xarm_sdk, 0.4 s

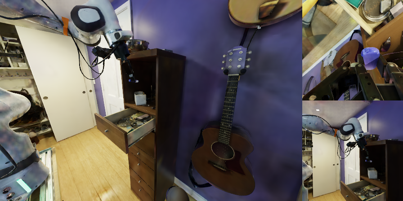R 475 -173 448, 28 -21 -94, 65 76 2, 26. Camera 163 -601 489, 69 66 -30, 69 -73 0
arm.set_servo_cartesian([474.7, -173.0, 448.2, 178.9, 20.3, 139.0])
arm.set_gripper_position(251)

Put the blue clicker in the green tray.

arm.set_servo_cartesian([460.5, -169.8, 389.9, 180.6, 21.3, 131.3])
arm.set_gripper_position(1)
